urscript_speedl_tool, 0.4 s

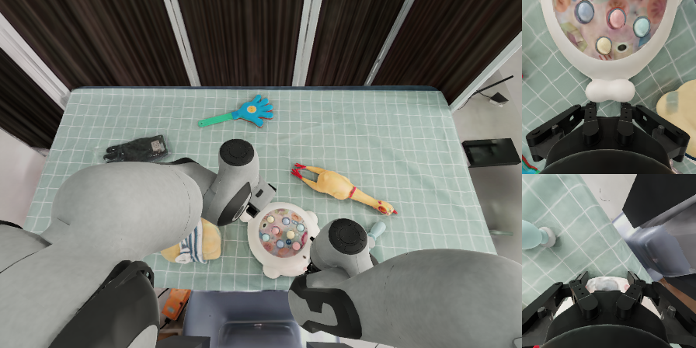R 163 850 104, 1 100 -2, -64 -1 -77, 79. L -48 834 276, -1 100 0, -63 0 -78, 38. Camera 867, 0 91 41, 100 0 0

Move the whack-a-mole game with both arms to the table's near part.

speedl(in_tool([0.039, -0.001, -0.001, 0.00, -0.02, 0.00]), a=5) # right
rq_move(19) # right
speedl(in_tool([-0.037, 0.001, 0.000, 0.00, 0.00, 0.00]), a=5) # left
rq_move(142) # left
